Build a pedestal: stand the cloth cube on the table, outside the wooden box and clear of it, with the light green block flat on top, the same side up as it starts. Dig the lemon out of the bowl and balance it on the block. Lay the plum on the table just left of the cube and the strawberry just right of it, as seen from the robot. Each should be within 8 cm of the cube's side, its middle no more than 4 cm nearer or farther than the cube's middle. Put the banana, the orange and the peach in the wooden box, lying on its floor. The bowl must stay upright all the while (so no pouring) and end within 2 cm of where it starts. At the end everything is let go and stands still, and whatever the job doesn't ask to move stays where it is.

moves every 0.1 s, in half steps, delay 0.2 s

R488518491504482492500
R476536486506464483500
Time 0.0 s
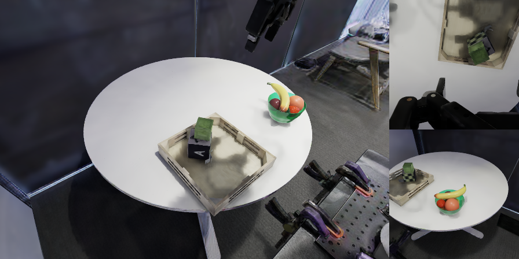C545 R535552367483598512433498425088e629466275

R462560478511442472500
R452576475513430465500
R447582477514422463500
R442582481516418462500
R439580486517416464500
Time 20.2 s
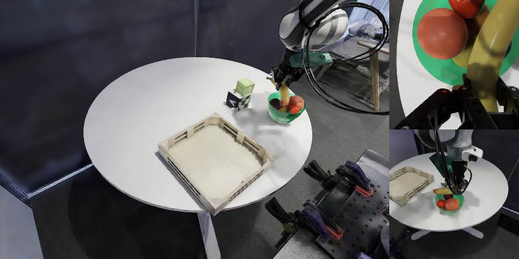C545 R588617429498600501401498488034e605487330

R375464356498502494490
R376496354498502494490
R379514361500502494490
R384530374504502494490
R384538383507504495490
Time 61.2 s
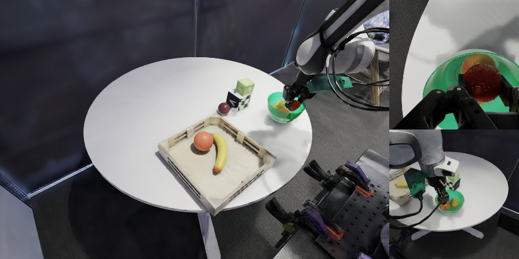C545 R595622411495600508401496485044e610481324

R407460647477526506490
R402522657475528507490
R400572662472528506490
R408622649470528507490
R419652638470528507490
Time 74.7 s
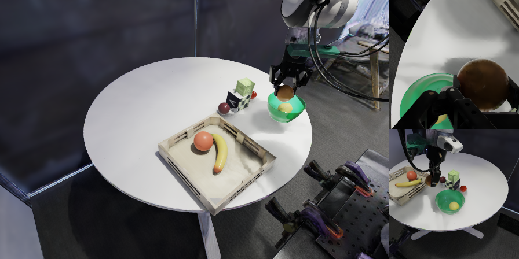C545 R577610398495597474400496503056e607479320

R413542362523460500490
R416550369524460502490
R416556375524460502490
R419568383522462502490
R422576392522462502490
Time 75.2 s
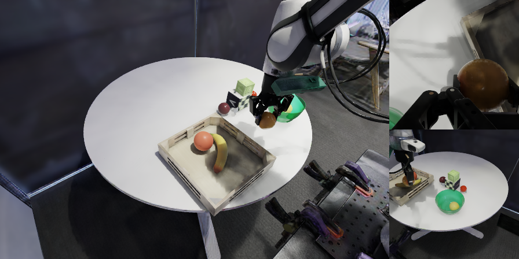C545 R554620369501599486404497472056e603474308

R436582417520466503490
R448588440516470503490
R469582469512478504490
R483576489510486503490
R492562503507492502490
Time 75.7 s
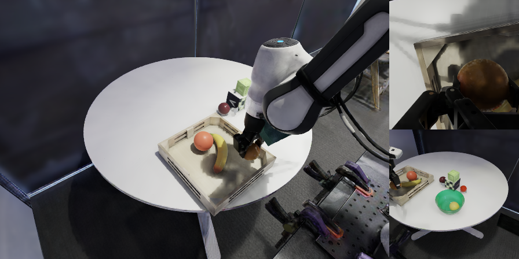C545 R542634351501600497413499451056e595477307

R497550510505496502490
R496538512
R493530515
R494518517
R492512518
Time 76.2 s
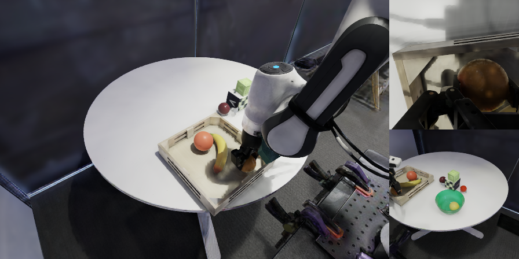C545 R542643349500600498415499448056e589482312

R494506517
R494504517
R494504517
R495504517
R496504512
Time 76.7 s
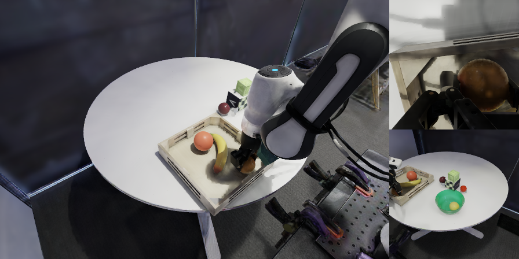C545 R542644349500600498415499448056e588483313

R496504508
R496504501
R498504501
hold
hold
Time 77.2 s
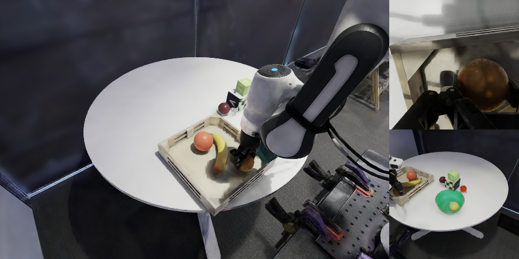C545 R541644351500600500415499447056e587483313

hold
R499502498499500498519
R499502498499500498519
R499502498499500498519
R500502500500500500512
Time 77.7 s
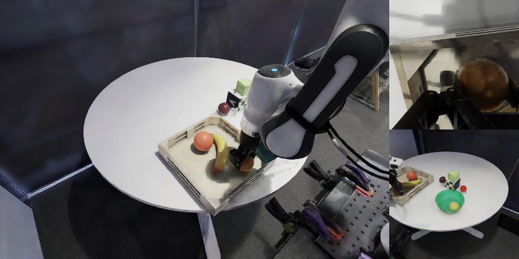C545 R541645351500600500415500447062e587484313

hold
R503494501
R503492501
R502492499
R502492499
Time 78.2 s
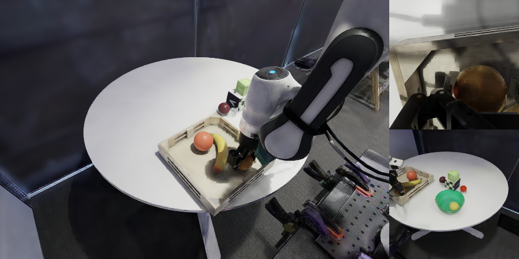C545 R541646351500600500415500448075e586484313

R502492499
R502492499
R502494499
R503472497
R505452496
R509416497499506498500
R513386495500510496500
R538370522505532496500
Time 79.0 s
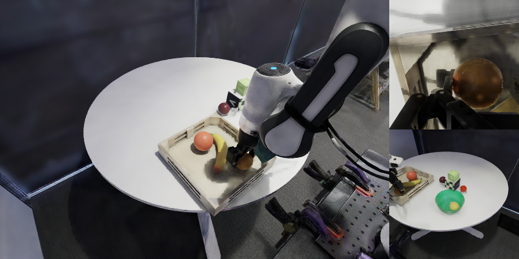C545 R539642352499600501415499448075e589482311

R562362547509552497500
R591384575513564495500
R608406592513570495500
R615434605513572495500
R615454611513574495500
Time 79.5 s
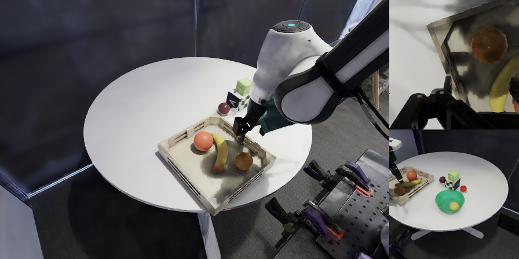C545 R548619365501600509403503475075e603472302

R614470618513576495500
R609478624515576494500
R606484632515574494500
R603492637514574493500
R602504639514574493500
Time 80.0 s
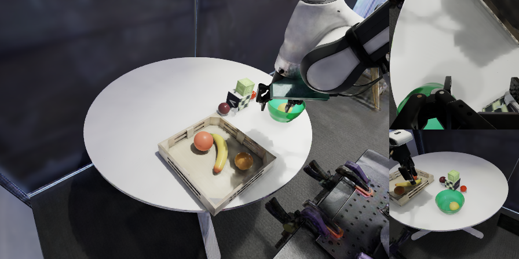C545 R568611385506598517402503518075e610470301

R601516642514572491500
R587528628512564491500
R576536613510556492500
R552548583505540492500
R533556560502528493500
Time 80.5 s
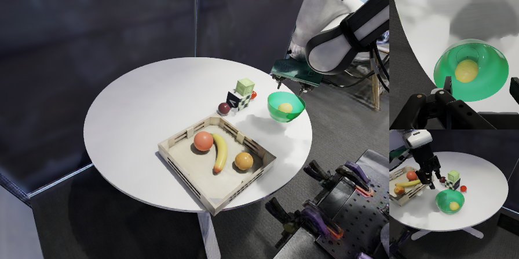C545 R589610410517596523422499563075e608474310

R515558541500516494500
R507554530499508496500
R500542523
R496528518
R495520515
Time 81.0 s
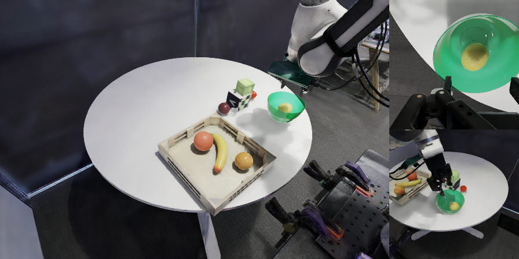C545 R594616416522595522429500571075e603478317

R494514513
R494514513
R493514511
R493514511
R494512507
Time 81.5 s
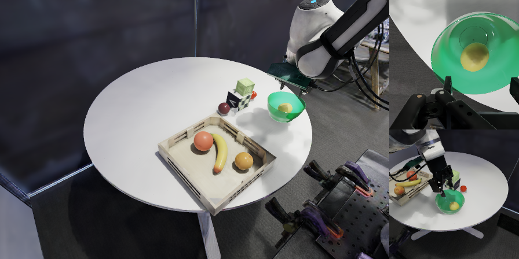C545 R595618418523595522430501571075e602480319

R495508504
R496504501
hold
R499496498
R501496497
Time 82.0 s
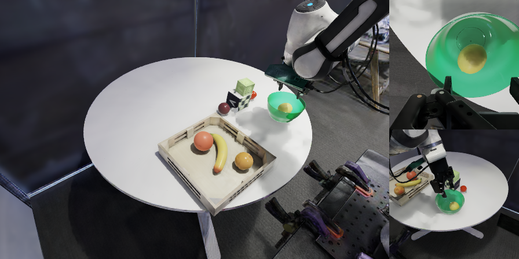C545 R594620419523595521430500572075e601481320

R500496496
R500496496
R499496496
R500496496
R500496496
R500496496
R500496496
R500496496
R500498496
R502500495
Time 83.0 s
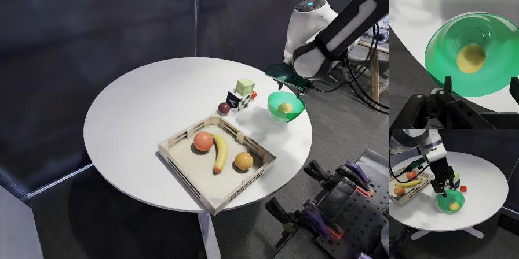C545 R594619419522595522430500571075e601481320

R502500495
R502502495
R502500495
hold
hold
hold
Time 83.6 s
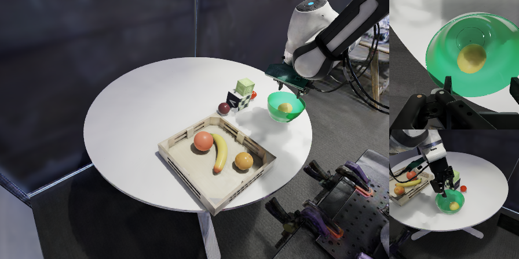C545 R594619419522595521430500571075e601481320

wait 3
R503522501500494500495
R504542500500488500495
R507564508500486500500
R511580517500488500500
R513590525502492499500
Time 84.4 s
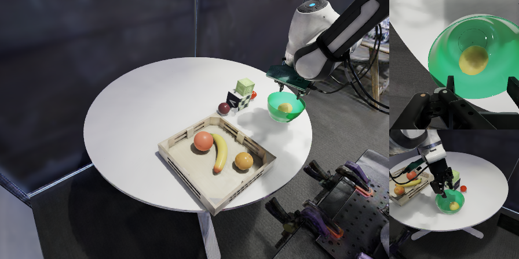C545 R595622418521595521427501569069e601482322

R514594531
R511594536
R506590540
R504580541
R502570540
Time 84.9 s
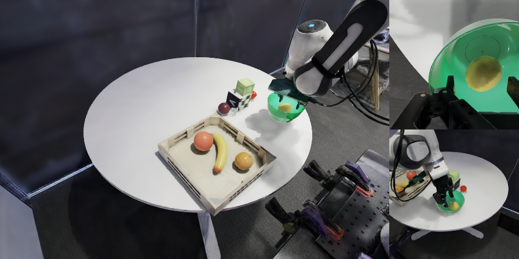C545 R598635418521595521426501567069e598488329

R499556537
R497548533
R495536527
R494528524
R495522521
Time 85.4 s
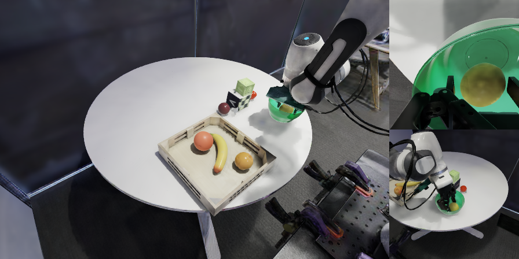C545 R600643421521595522426501567070e596494334

R494518519
R494518519
R494518519
R495516517
R498514511
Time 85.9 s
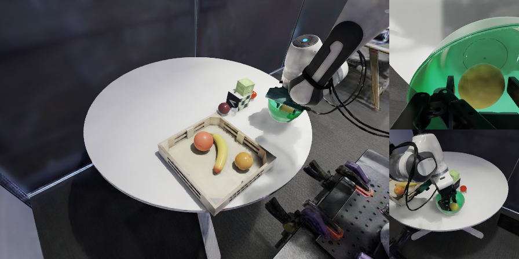C545 R599644422521595522425501566070e595496335

R498508507
hold
hold
R499494498
R500494496
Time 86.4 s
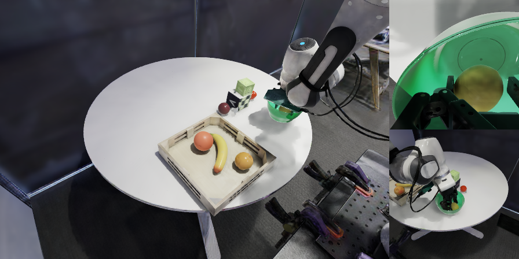C545 R599646424521595523425501566070e594498337

R500496496
R500496496
R500496496
R500496496
R500496496
R500496496
R500496496
R500496496
R502496495
R502498493
R502498493
R502500495
hold
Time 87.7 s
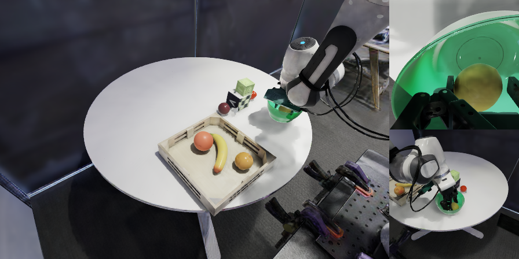C545 R599646424521595523425500566070e594498337

hold
hold
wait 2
R501500502500500500460
R501500502500500500460
R501500502500500500460
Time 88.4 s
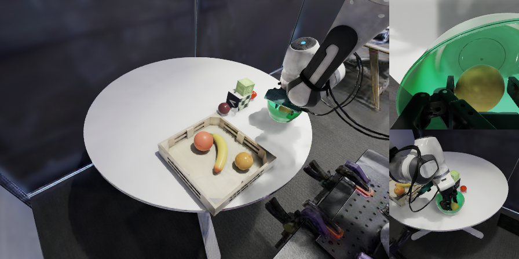C545 R599646423521595523425500566067e594497337

R499500503500500500460
R500502500500500500460
R500502500500500500460
R500502500500500500460
hold
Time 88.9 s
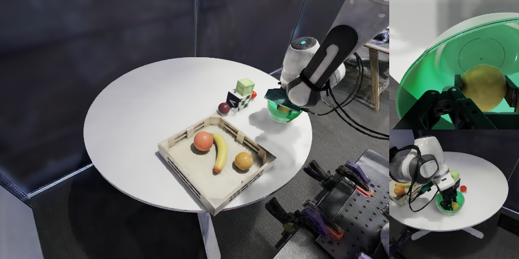C545 R599646424521595523425500566053e595497336

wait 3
R500478500
R500454500
R500416500
R501382497
R481352501
R458334503
R422342509
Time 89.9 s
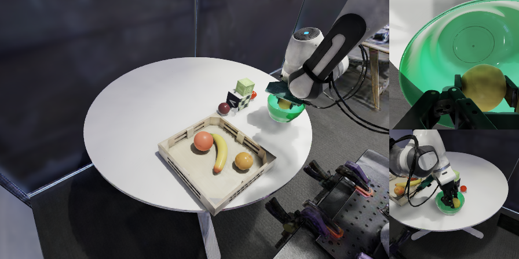C545 R598636426520595524425499566053e597492333

R394356518
R369384531
R354408543
R349438553
R347458560499504496490
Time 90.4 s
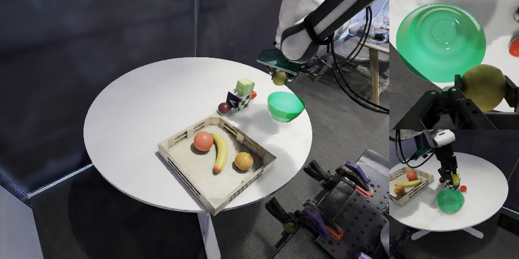C545 R579607429518595524424499565053e599482321

R371498560499506496490
R393532556500508496490
R434560546500508494490
R466574534500508494490
R486566526500508494490
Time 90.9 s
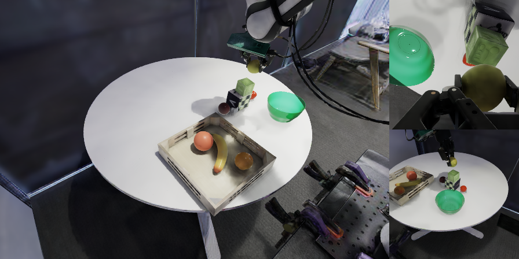C545 R556603436518596523423499564053e592487323

R490554521501508497490
R490538521504506499490
R490528521504506500490
R489518521504506500490
R490512521504506500490
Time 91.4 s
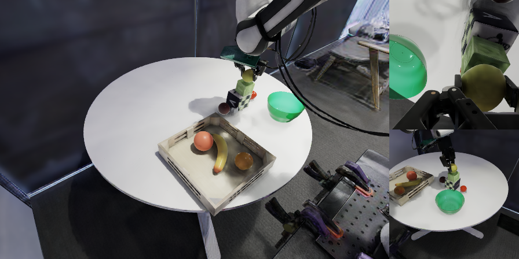C545 R555613436520596521424502565053e588493328

R489508521504504500490
R490508519504504500490
R490508519504504500490
R491508516504504500490
R491508516504504500490
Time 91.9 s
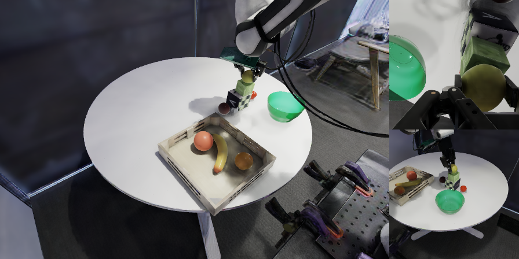C545 R555613437520596521424502565053e587494328

R494508513
R496504508
hold
hold
R502496499
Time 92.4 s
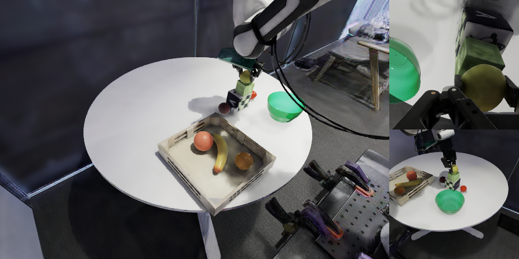C545 R554614439520595522425500566053e586496329

R504496499
R503498497
R503498497
R503498497
R503498497
R503498497
R500498496
R500498496
R500498496
R503498497
R503498497
R503498497
R503498497
R503500497500500500526
R503498497500500500526
R501498497500500500526
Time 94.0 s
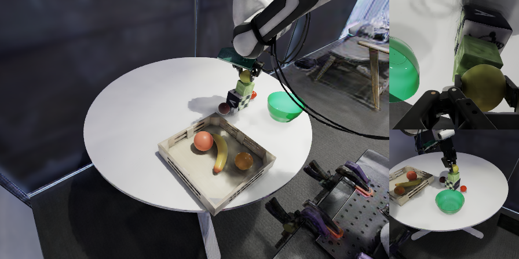C545 R554614439520595523425500566053e586496329

R499498498500500500519
R499498498500500500510
hold
hold
hold
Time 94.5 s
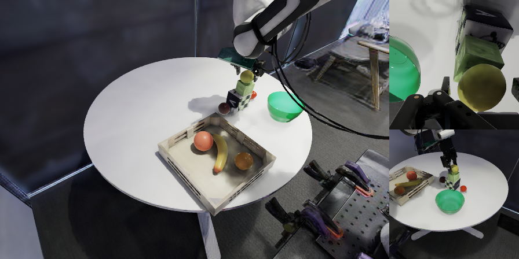C545 R554614439520595523425500566079e587495329

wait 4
R497486497
R493470494
R489444487
R486424480
R487400471
R488384466
R492390467
R496402472
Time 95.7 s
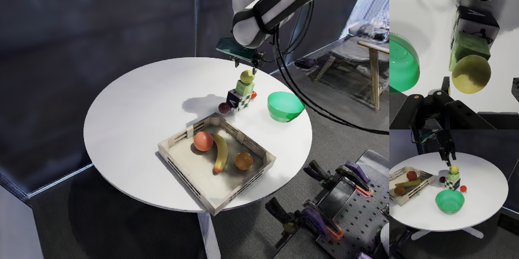C545 R551603438519595525425498566079e588491325

R501426478
R503444484
R505470490
R504486494
R505496496
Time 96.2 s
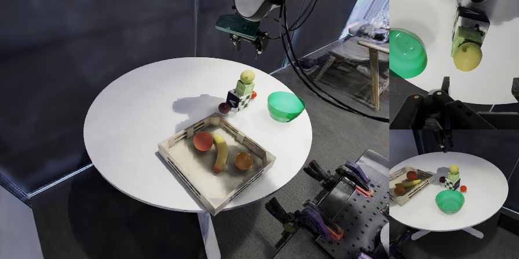C545 R549586434519595524425498566079e592484319

R505500496
R503500497
R503500497
hold
hold
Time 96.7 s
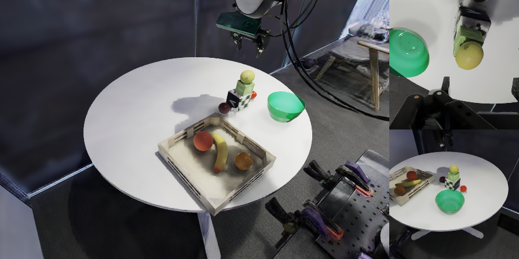C545 R550585433520595523425499566079e592484319

R498496505
R498496505
R498500505
R498502505
R498504505
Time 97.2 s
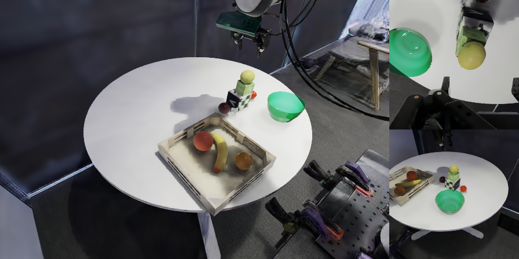C545 R550585433521595523426500567079e592484319

R499504503
R499504503
R499504503
hold
hold
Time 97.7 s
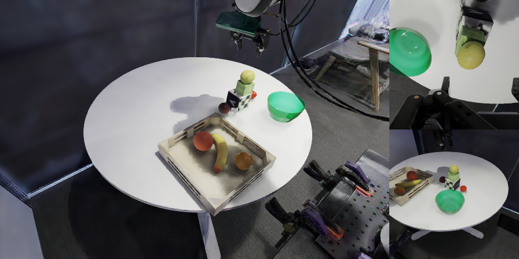C545 R550585434521595523425500567079e592484319

hold
hold
hold
hold
hold
